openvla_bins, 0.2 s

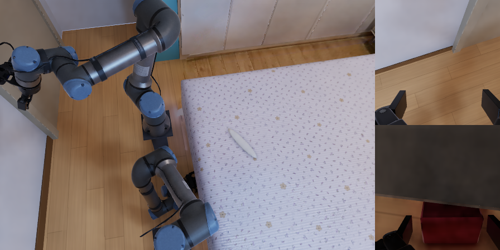R 124 380 1756, 89 -16 42, 36 82 -44, 88. L -645 -109 1033, -46 33 82, 16 -88 44, 88. Camera 1228, 0 -47 -88

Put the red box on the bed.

130 128 128 128 128 128 255 128 128 128 128 128 128 255
